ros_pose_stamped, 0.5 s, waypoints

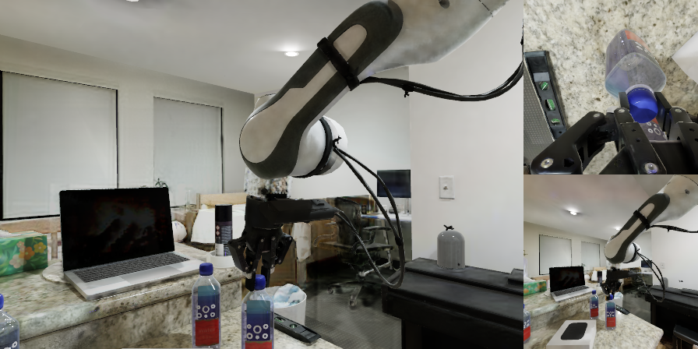R 461 -13 170, 17 -2 -98, 12 99 1, 30. Camera 23 399 365, 72 -70 1, -70 -72 -1
pose: {position: {x: 0.4612, y: -0.0135, z: 0.1699}, orientation: {x: 0.062, y: 0.994, z: -0.003, w: 0.087}}
gripper: {position: 0.0301}

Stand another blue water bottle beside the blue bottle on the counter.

pose: {position: {x: 0.4599, y: -0.0139, z: 0.1699}, orientation: {x: 0.063, y: 0.994, z: -0.005, w: 0.087}}
gripper: {position: 0.0595}
